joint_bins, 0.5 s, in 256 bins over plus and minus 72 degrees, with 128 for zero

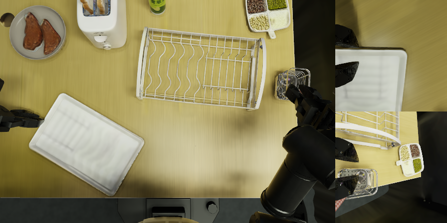R joints -5 -5 -14 -128 55 87 65, 435 -405 158, 64 -6 -77, -10 -100 0, 26. L joints -3 54 -3 -90 -3 62 -77, 338 467 47, 3 -37 -93, -48 -82 31, 27. Camera 301 -2 866, 8 0 -100, 0 -100 0

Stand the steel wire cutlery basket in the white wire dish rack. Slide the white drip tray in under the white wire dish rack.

128 128 128 128 128 128 128 70 120 150 104 131 180 122 161 72
